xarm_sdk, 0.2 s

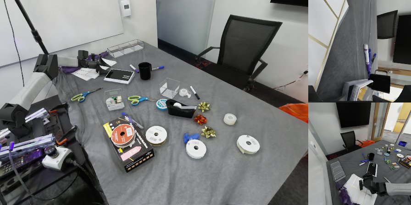R 557 312 40, 90 -27 -33, 30 -16 94, 50. Camera 273 -728 608, 40 62 -67, 81 -58 -5
arm.set_servo_cartesian([557.2, 311.5, 40.4, 109.5, -3.4, 72.0])
arm.set_gripper_position(578)

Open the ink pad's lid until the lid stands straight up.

arm.set_servo_cartesian([562.9, 326.7, 42.3, 107.1, -3.1, 74.2])
arm.set_gripper_position(574)
